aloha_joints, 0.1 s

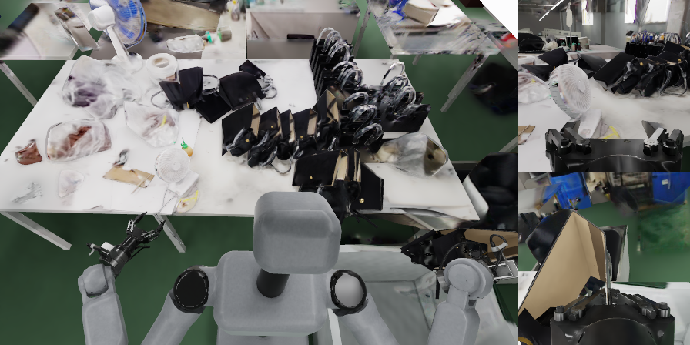R joints -136 59 142 130 146 -35 80, 102 -700 327, 32 -74 -59, -95 -25 -21, 4. L joints 127 -60 -96 -118 -56 10 51, 298 444 185, 89 -36 -27, -37 -93 1, 88. Camera -164 34 1199, 56 0 -83, 2 -100 1
[2.217, -1.049, -1.668, -2.058, -0.969, 0.181, 0.887, 1.00, -2.365, 1.023, 2.476, 2.273, 2.554, -0.606, 1.394, 0.05]

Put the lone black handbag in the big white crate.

[2.217, -1.049, -1.668, -2.058, -0.969, 0.181, 0.887, 1.00, -2.357, 1.023, 2.453, 2.248, 2.548, -0.597, 1.384, 0.00]
